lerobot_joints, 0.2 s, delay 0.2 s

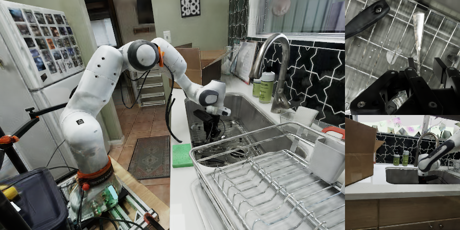R joints -7 39 -8 -101 8 130 1, 590 -140 92, -19 6 -98, 35 94 -1, 33. Camera -113 -626 683, 60 67 -44, 70 -70 -11
{"j1.pos": -6.5, "j2.pos": 39.0, "j3.pos": -7.7, "j4.pos": -101.2, "j5.pos": 8.3, "j6.pos": 129.5, "j7.pos": 1.1, "grip.pos": 38}

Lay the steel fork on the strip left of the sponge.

{"j1.pos": -7.4, "j2.pos": 42.0, "j3.pos": -6.8, "j4.pos": -101.1, "j5.pos": 8.7, "j6.pos": 133.9, "j7.pos": -0.5, "grip.pos": 39}
